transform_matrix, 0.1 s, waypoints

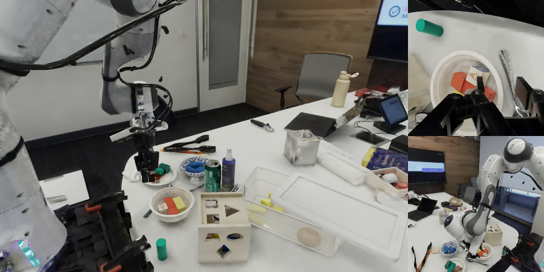R 331 202 118, -18 -54 -82, -27 83 -48, 43. Camera 131 -511 636, 46 77 -44, 86 -52 -1
matrix: -0.946 -0.270 -0.181 0.331 -0.135 0.832 -0.538 0.202 0.296 -0.484 -0.823 0.118; gripper: 0.043

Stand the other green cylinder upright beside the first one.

matrix: -0.988 -0.026 -0.153 0.337 0.058 0.851 -0.522 0.243 0.144 -0.525 -0.839 0.126
